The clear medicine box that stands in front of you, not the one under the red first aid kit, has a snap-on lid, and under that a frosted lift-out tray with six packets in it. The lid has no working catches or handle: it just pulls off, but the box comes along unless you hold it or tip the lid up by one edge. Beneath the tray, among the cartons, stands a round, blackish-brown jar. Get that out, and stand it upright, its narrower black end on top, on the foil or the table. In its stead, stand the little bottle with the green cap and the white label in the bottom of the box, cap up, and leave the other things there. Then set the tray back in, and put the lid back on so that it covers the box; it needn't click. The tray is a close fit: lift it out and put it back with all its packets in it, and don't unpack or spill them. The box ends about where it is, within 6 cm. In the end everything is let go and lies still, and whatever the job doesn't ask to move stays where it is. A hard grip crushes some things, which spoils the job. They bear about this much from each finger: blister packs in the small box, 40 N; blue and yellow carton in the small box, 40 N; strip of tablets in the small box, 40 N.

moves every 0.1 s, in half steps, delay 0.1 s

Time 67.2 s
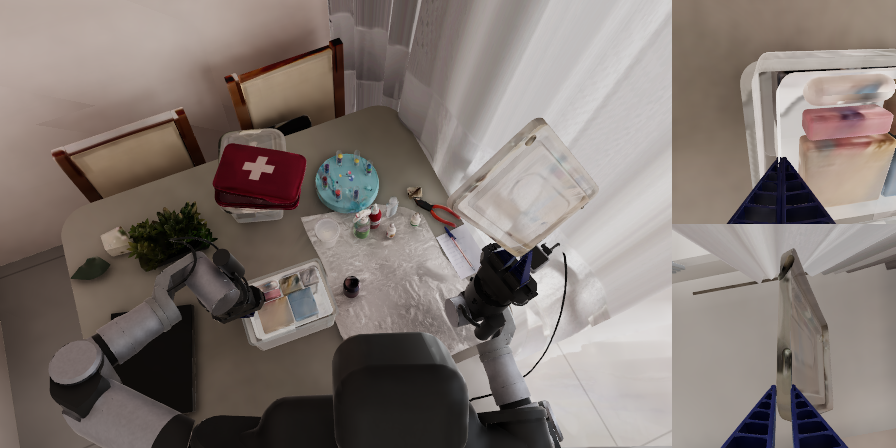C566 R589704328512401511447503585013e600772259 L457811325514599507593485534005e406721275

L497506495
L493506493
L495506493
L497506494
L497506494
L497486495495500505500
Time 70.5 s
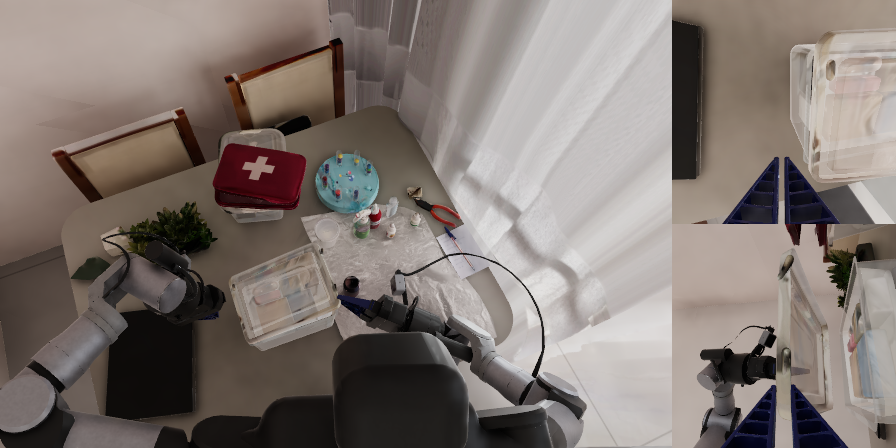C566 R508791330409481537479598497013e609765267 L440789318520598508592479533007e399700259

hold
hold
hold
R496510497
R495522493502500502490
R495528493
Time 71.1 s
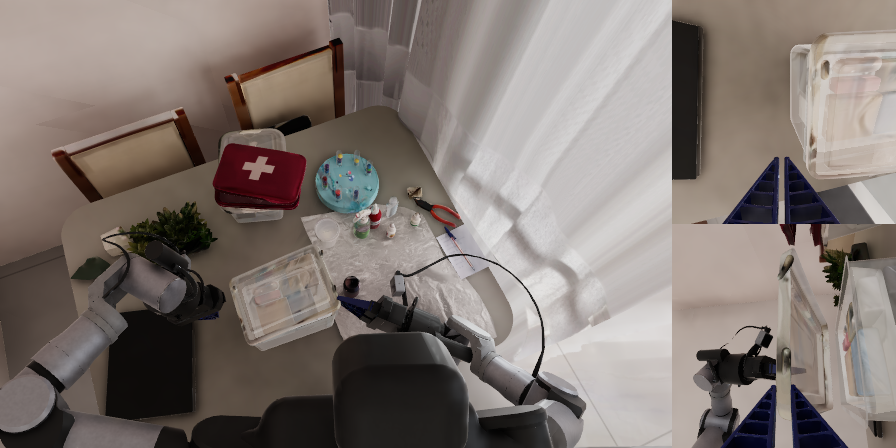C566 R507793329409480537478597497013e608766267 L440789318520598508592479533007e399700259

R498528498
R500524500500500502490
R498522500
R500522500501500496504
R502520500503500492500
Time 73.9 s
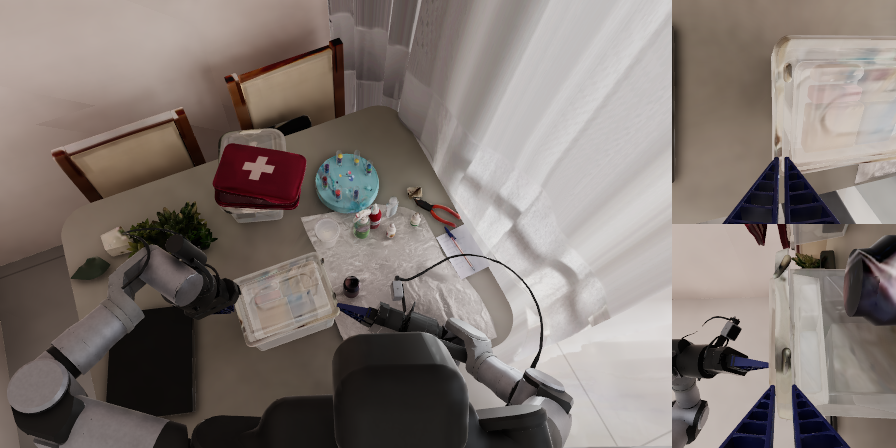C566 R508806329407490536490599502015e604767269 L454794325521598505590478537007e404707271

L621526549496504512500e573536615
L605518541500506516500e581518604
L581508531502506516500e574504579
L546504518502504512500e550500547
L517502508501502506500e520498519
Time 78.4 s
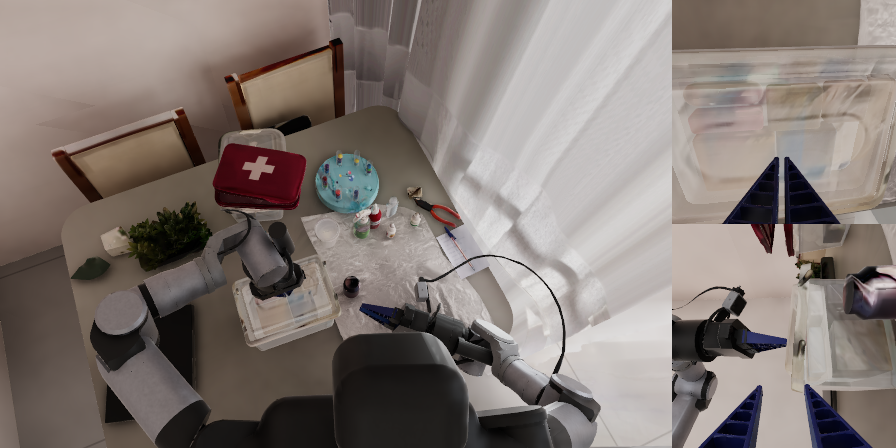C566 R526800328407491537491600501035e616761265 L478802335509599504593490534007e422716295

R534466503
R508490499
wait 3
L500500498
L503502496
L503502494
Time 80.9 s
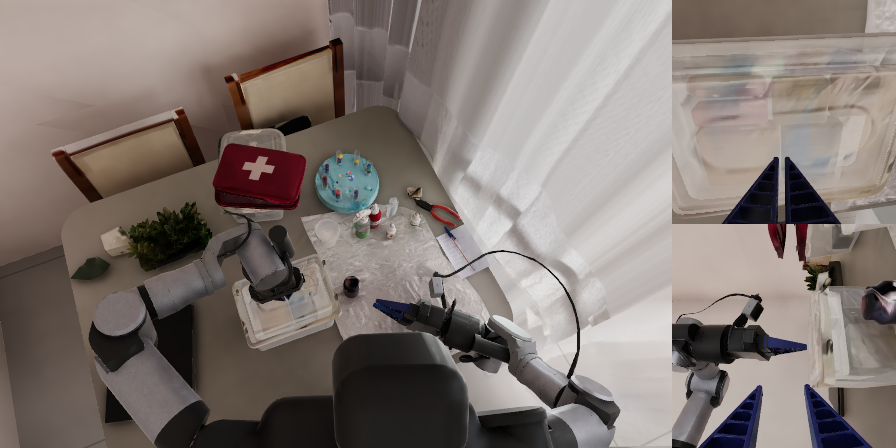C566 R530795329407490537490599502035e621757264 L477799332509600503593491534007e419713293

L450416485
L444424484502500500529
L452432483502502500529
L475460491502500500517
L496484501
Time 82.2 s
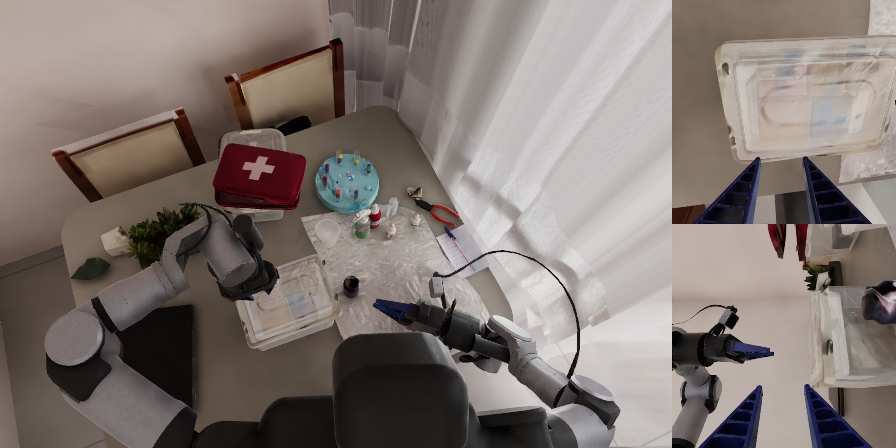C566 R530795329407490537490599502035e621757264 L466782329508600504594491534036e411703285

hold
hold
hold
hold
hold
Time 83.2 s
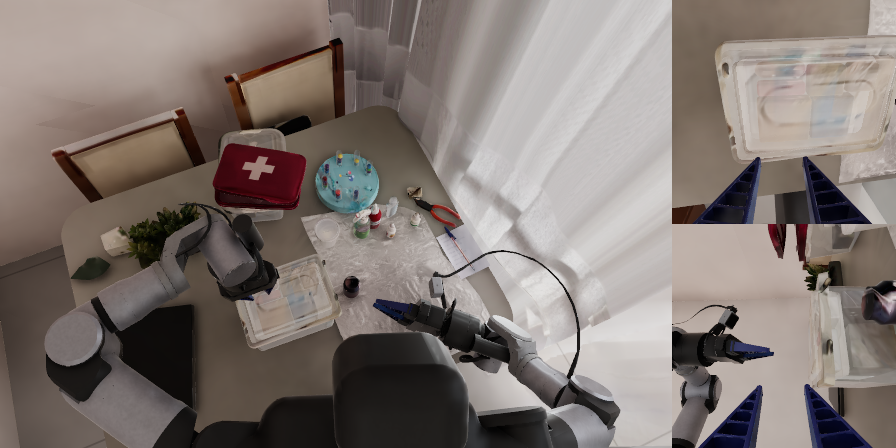C566 R530795329407490537490599502035e621757264 L466782329508600504593491534036e411703285

done
